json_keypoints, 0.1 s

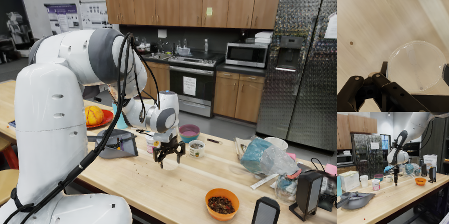R 530 50 47, -2 0 -100, 76 -66 -1, 78. Camera -152 -312 679, 80 42 -43, 45 -89 -3
{"arm": {"points": [532.1, 49.9, 166.7, 493.2, 81.8, 47.3, 567.2, 17.7, 46.2]}}

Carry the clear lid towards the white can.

{"arm": {"points": [541.0, 79.9, 154.3, 521.3, 100.8, 34.3, 561.1, 58.9, 34.4]}}
